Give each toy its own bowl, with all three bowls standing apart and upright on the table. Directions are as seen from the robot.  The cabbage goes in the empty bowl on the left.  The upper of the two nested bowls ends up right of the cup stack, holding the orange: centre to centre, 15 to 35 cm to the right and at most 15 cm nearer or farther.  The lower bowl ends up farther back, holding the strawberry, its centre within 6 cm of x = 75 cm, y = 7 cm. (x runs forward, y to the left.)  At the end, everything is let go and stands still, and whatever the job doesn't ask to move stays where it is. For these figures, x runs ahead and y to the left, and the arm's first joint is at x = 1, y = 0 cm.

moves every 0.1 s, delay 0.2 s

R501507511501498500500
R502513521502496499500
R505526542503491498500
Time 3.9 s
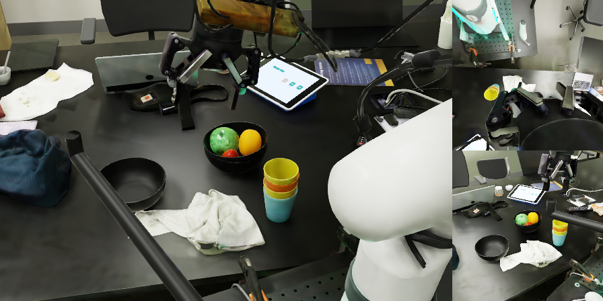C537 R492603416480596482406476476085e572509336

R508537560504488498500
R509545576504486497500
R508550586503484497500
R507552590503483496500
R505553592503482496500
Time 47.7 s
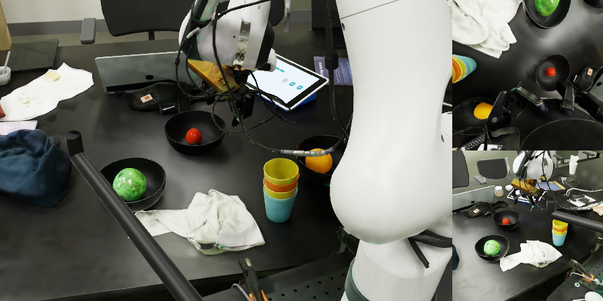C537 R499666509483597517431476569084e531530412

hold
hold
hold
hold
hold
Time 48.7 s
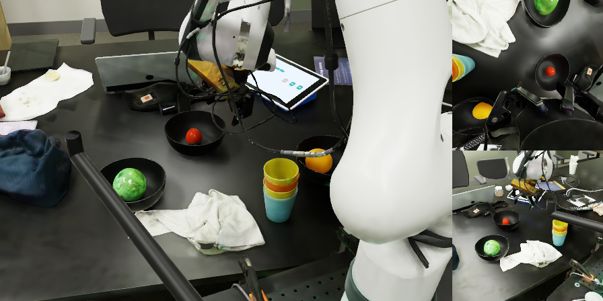C537 R499666510483597517431476568084e531530412

hold
hold
hold
hold
hold
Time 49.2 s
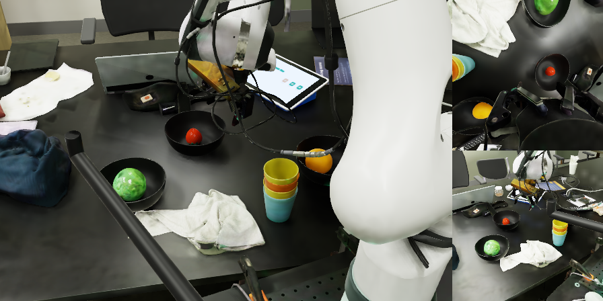C537 R499666510483597517431476568084e531530412

done
